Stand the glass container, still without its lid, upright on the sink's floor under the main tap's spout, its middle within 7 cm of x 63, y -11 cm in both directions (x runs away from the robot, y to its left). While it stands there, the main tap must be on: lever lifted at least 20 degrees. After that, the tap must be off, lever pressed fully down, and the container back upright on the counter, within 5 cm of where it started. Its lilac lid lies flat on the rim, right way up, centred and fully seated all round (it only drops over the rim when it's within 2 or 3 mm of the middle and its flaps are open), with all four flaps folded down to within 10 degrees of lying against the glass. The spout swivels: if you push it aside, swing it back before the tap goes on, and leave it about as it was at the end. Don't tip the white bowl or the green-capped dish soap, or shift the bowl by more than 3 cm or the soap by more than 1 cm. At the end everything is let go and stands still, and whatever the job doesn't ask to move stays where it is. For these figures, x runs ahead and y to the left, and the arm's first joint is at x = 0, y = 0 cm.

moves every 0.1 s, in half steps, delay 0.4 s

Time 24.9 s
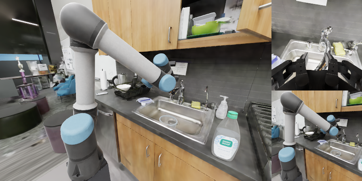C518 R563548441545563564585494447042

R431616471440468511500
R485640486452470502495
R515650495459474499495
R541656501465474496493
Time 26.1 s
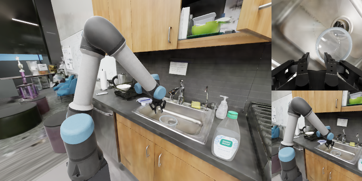C518 R542610430517599501599483502035

R500504500
hold
hold
hold
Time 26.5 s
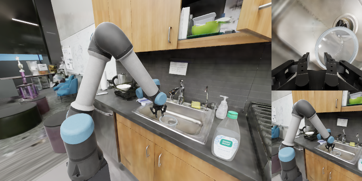C518 R543617430517599500598483502035

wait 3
R504518500
R507534500
R512558500
R513568498
R512564500
R509550501
R504524500
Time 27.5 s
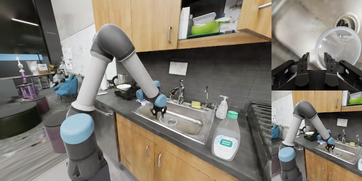C518 R544621430517598500598483502035

R503510499
R500500500
hold
hold
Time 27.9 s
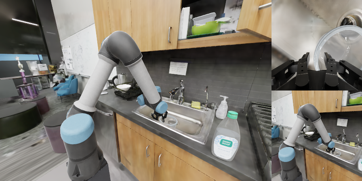C518 R546631430517599500598483502035

hold
R498500499500500500465
R498500499500500500465
R500500500500500500466
R500500500500500500481
R500500500500500500491
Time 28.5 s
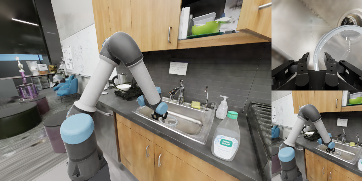C518 R546632430517598500598483502035

R500498500500500500491
R502498501500500500491
hold
hold
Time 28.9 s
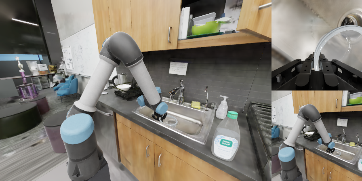C518 R546632430517599500599483502009

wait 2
R499480502
R499460502
R486416508
R475386515
R450364526
R437362532
R419366538
R415368540
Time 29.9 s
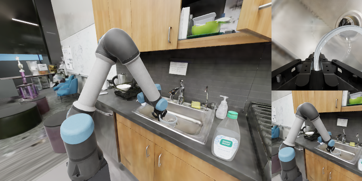C518 R544623431517599500599483502009

R396398550
R382426558
R365466566
R360484568
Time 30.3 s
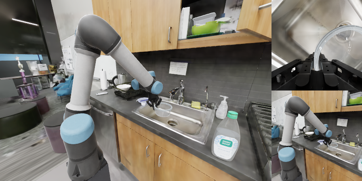C518 R533599436517599500599483502009

R357498569
R356500566
R354500565500506500491
R355500567500512500491
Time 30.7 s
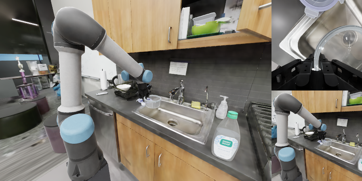C518 R511587446517599500599483502009

R356502566500526500491
R356504566500532500491
R357504564500538500491
R356504566498536499491
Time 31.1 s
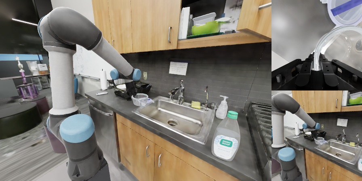C518 R485587459517599500599483500009

R371522561498532499491
R385540557498526499491
R431554538500516500491
R461552526500506500491
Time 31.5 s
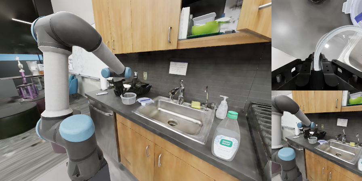C518 R460588470516599497597483481009

R490534508
R493516503
R498504499
hold
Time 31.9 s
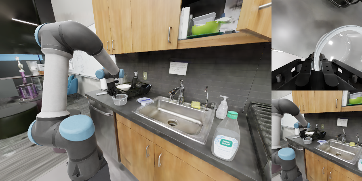C518 R442594479516599494593483467009

hold
R498508499
R498514499
R500518500
R500518500
R501512498
R499508497
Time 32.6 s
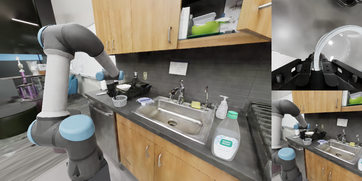C518 R441598480516599494593483467009

R499504497500500500523
R501502498500500500523
R501502498500500500523
R501502498500500500514
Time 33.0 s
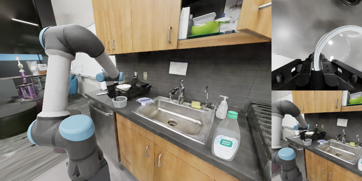C518 R441600480516599494593483467009

hold
hold
hold
hold
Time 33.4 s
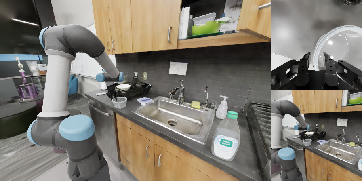C518 R441600480516599494593483467031

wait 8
R496480502
R493462503
R494420506
R498392508
R551404512
R602440512
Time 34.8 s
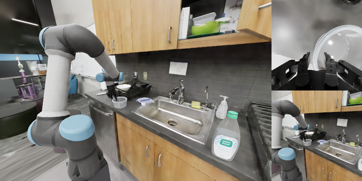C518 R441599480516599494593483467032

R646478512
R651488513
R640502511501482503500
R631508510500462507500
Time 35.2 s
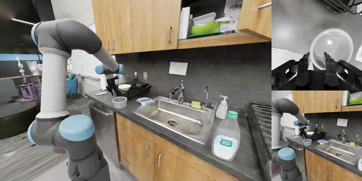C518 R445584481516599494593483467032

R618516509499438513500
R612522511498428515500
R606528510497420517500
R606530510500420516500
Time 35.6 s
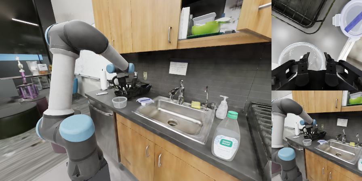C518 R471582483515599495595484473032

R595536508500430516500
R584540508499438513500
R548548505498464508500
R523550504500484504500
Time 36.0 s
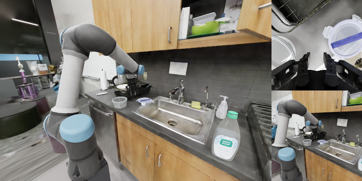C518 R491586484507600499598493517032

R501534503
R501516503
hold
hold
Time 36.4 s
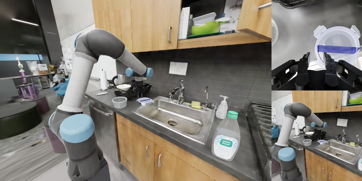C518 R504593485500600500587500549032

hold
hold
hold
hold
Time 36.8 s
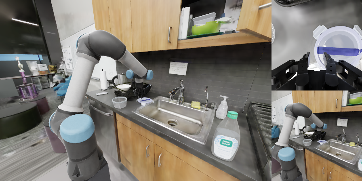C518 R504596485500600500588500548032

R497512501500502500494
R496524500500504500494
R496538500500502500494
R496542500
R497536501
R496526500
R497514501
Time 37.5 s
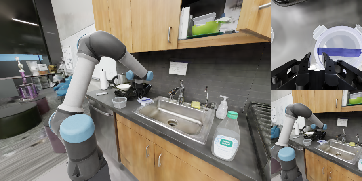C518 R504599485500600500588500547027

R497508498
R497504498
R497502498
hold
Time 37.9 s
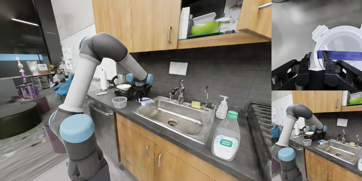C518 R504604485500600500588500547026

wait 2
R498500499500500500474
R500500500500500500474
R500500500500500500475
R500500500500500500489
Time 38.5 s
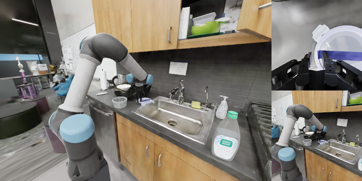C518 R503605485499600500588501547026

R500500500500500500489
R500498500500500500489
hold
hold
